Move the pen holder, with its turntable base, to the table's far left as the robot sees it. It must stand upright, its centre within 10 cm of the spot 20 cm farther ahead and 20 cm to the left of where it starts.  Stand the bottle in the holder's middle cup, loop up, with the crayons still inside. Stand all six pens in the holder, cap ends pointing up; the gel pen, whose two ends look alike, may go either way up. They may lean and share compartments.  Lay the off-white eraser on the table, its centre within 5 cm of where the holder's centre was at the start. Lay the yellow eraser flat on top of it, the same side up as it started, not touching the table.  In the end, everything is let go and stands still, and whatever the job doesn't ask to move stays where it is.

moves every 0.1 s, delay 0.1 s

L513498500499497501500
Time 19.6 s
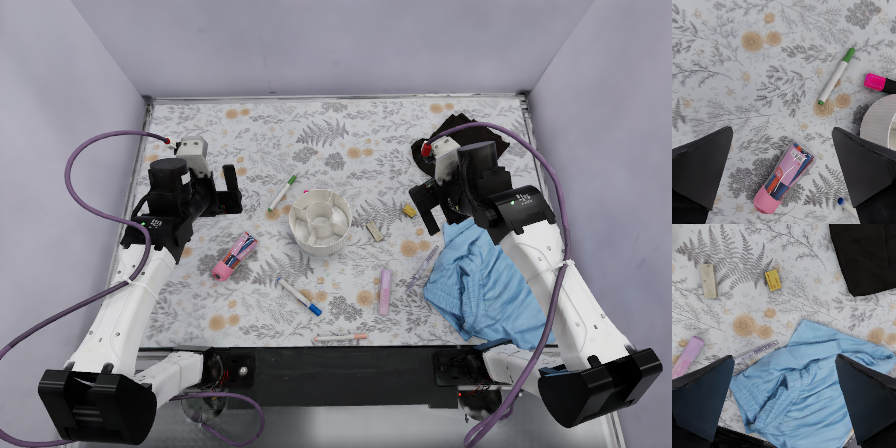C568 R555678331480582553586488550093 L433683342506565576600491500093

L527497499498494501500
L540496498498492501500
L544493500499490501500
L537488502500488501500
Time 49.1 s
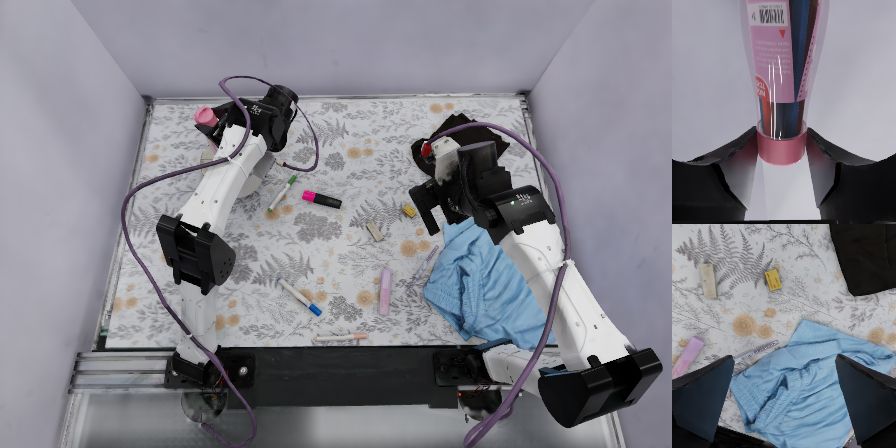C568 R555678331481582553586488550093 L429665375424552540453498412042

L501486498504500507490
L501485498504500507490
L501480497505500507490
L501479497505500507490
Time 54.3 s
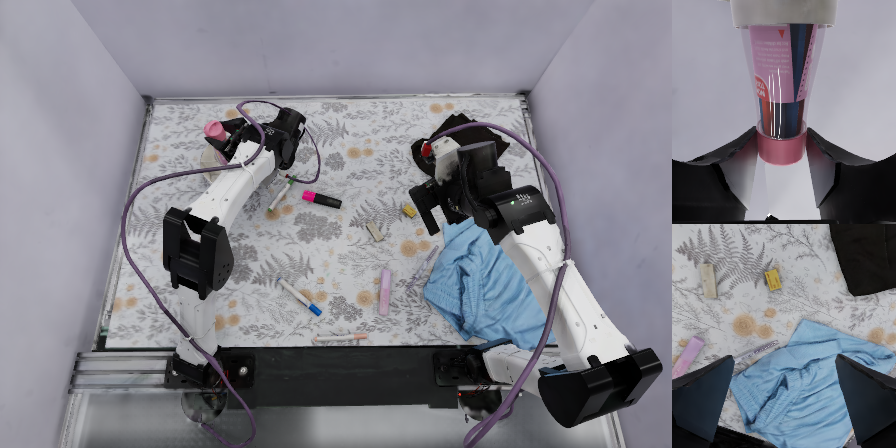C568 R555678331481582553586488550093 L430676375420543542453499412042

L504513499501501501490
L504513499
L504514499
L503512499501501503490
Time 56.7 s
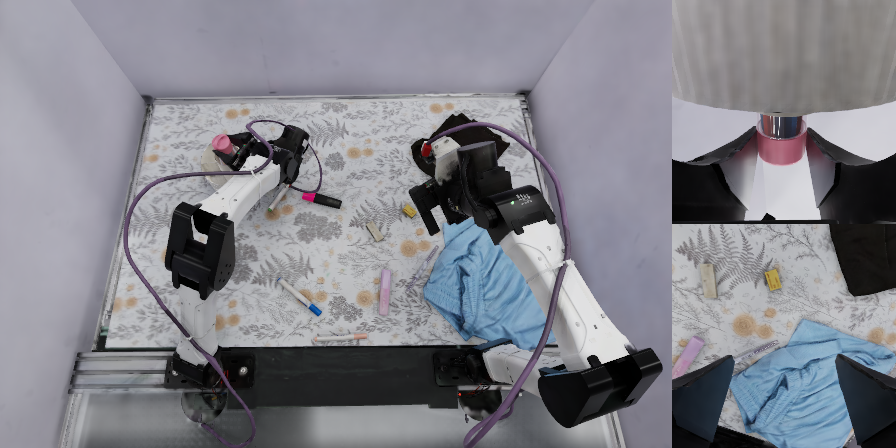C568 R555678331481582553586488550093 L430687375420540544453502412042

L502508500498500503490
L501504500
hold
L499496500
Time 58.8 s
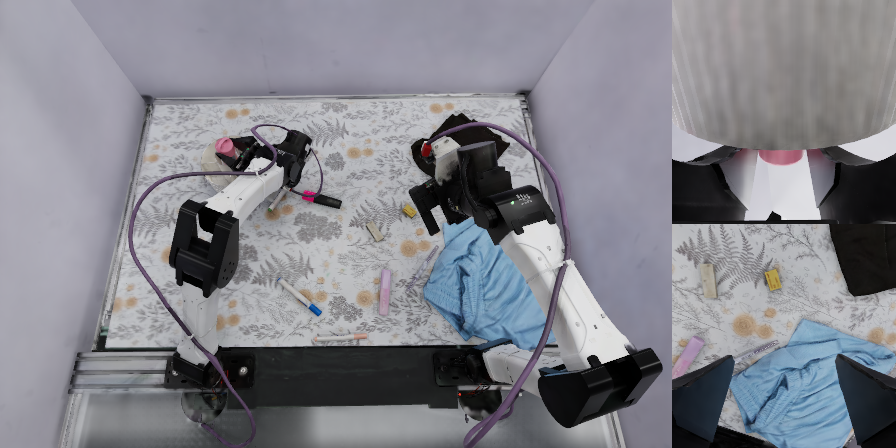C568 R555678331481582553586488550093 L431690375419539544452499412042

L500499500501500499529
hold
hold
hold
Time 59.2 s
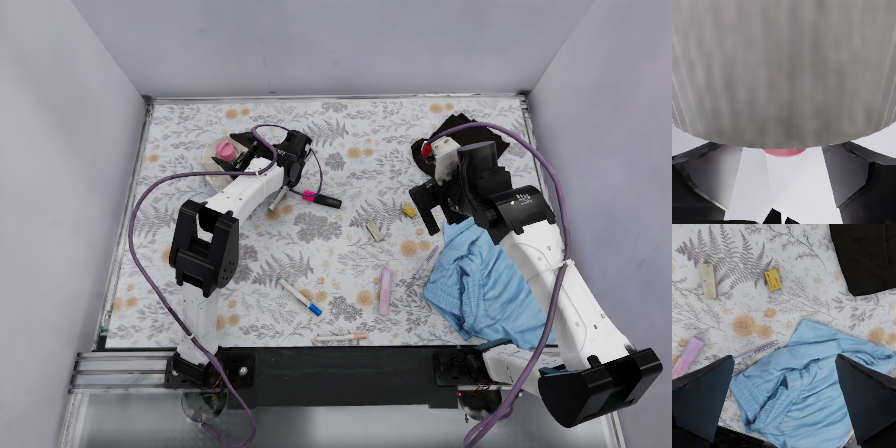C568 R555678331481582553586488550093 L431690375418538544453499412070

hold
L511493494
L522486488
L531480481497500494500
L536480476494500489500
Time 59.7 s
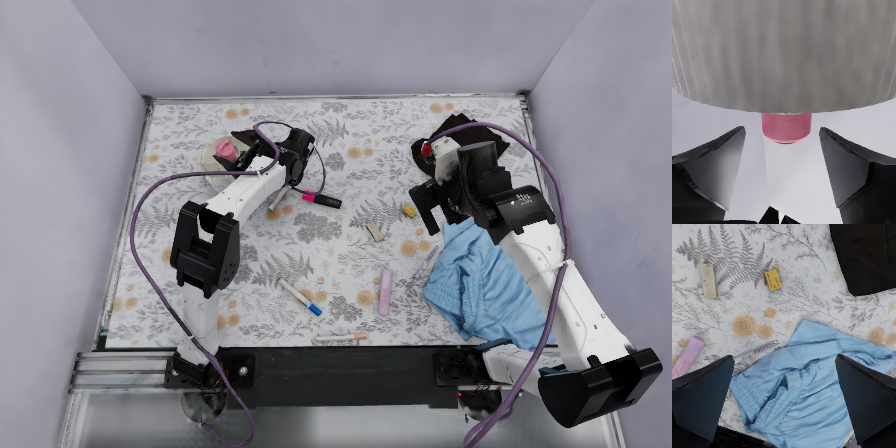C568 R555678331481582553586488550093 L434685374419538545452502412070

L531492471488498484500
L525507467483497479500
L520524465479496477496
L520537465477497476500
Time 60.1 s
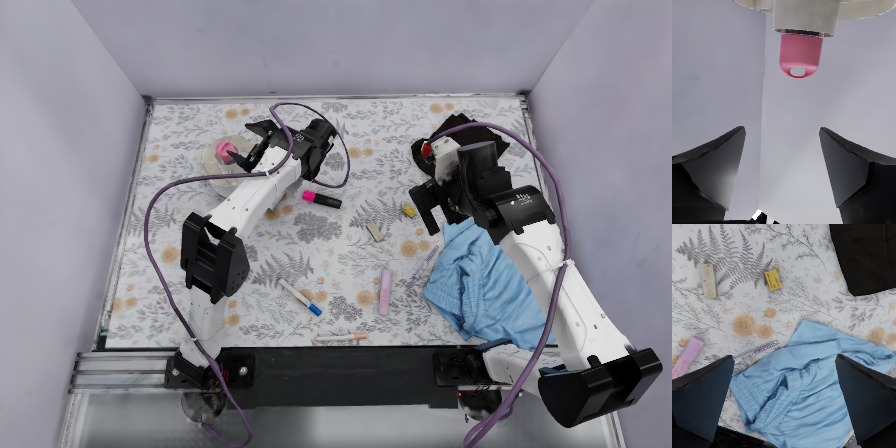C568 R555678331481582553586488550093 L446674369427550546452510413070

L521544466477497475500
L523545468478497473500
L524543471480497471500
L525540473482497470500
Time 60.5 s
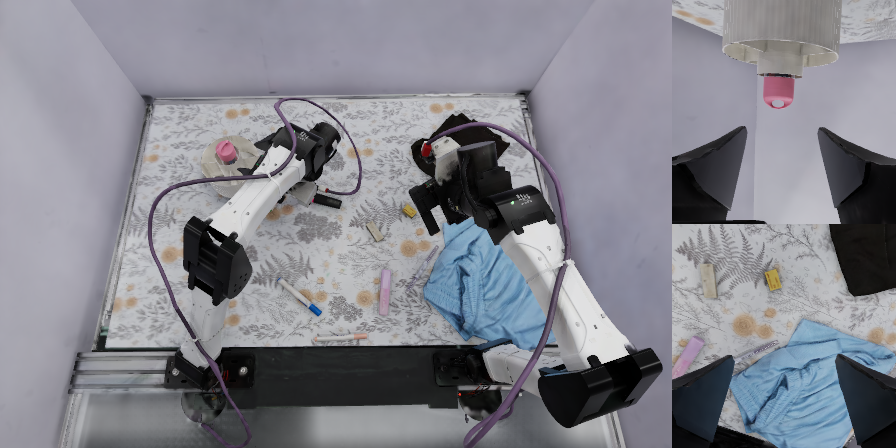C568 R555678331481582553586488550093 L451682361439571535455506411067

L527538476483497469500
L527540477483497469500
L528544481482497470500
L530548484482497470500
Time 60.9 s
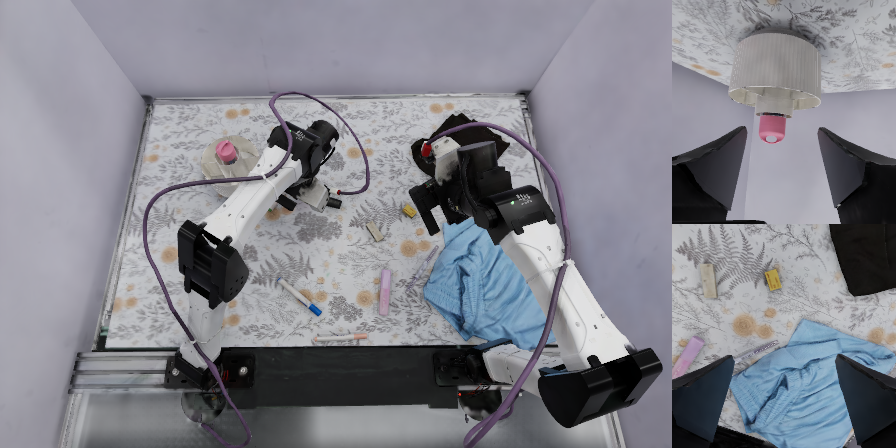C568 R555678331481582553586488550093 L458689356460588525458507410067

L530546490482497469500
L530547493482497469500
L532546496481497469500
L535546499481498469500
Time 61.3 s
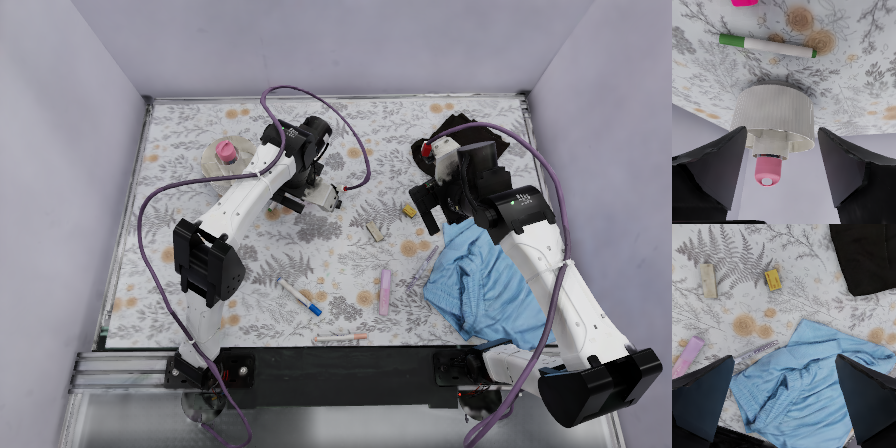C568 R555678331481582553586488550093 L464695354483597515462507408067

L538546502481499468500
L540543505481499468500
L531534503485500475500
L531529503485500475500
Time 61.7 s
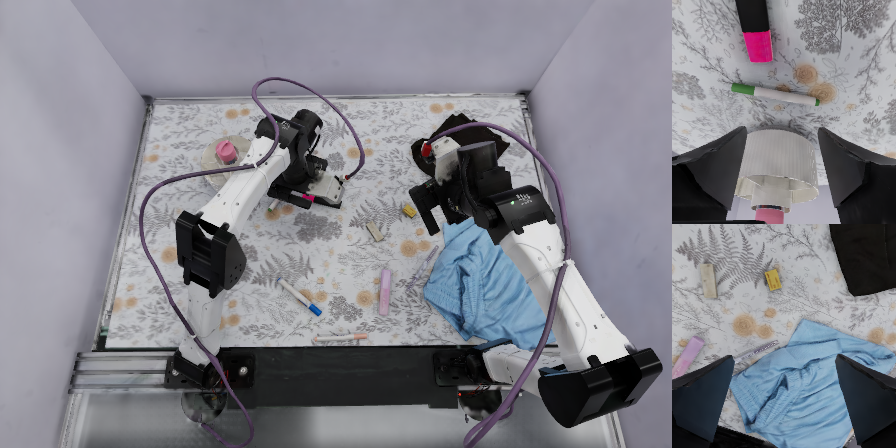C568 R555678331481582553586488550093 L471703356507600503467505406067

L528527500485501476500
L527525500486501477500
L522528498485500478500
L520527496485500479500
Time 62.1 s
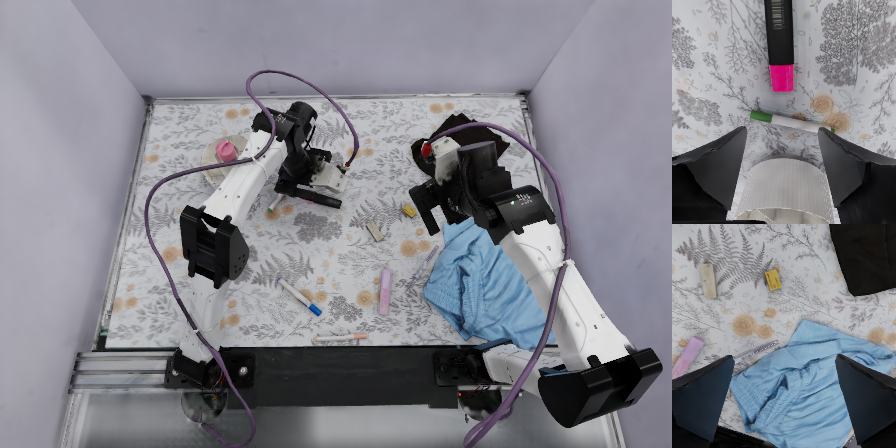C568 R555678331481582553586488550093 L477706358524597498469506405067

L520524497486501480500
L519522497487501481500
L518522496487501480500
L517522494485500479500
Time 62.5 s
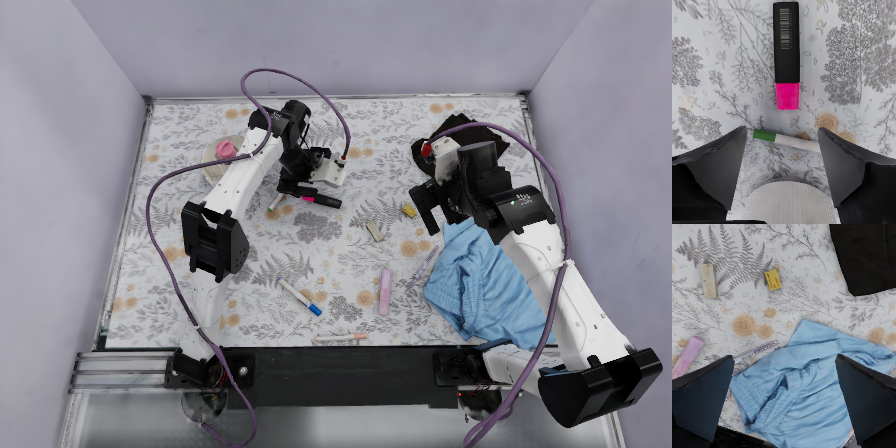C568 R555678331481582553586488550093 L480708360537593493470505405067

L514521494487500482500
L513520495488500485500
L512519493489501487500
L512518493490501488500
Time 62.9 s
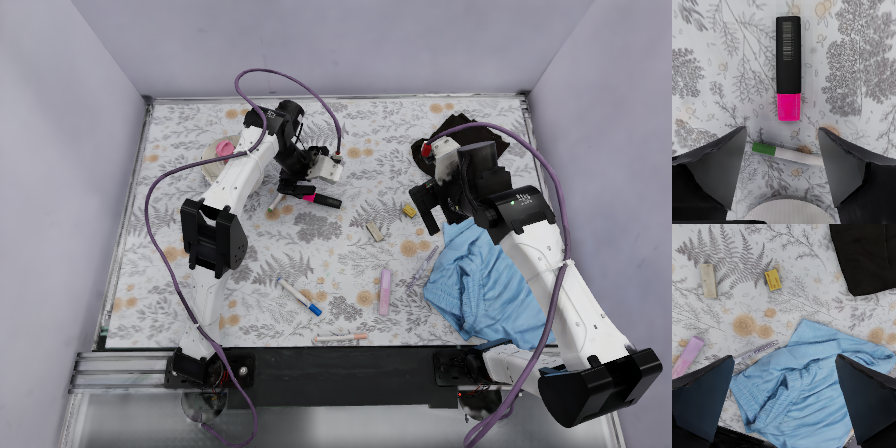C568 R555678331481582553586488550093 L481710360546588489471503404067

L510517493491501490500
L508517494491500491500
L507517494492500492500
L507517494492500492500
